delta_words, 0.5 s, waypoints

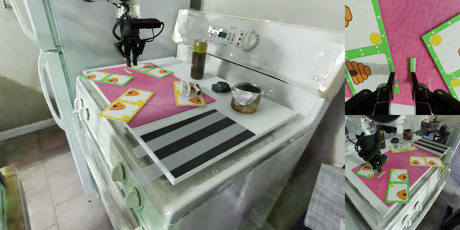R -160 257 799, -1 100 -1, -72 -1 -69, 27. Camera 348, 2 54 84, 100 -4 0

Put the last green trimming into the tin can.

R left 24 down 14 near 5 tipaway 0 open 1
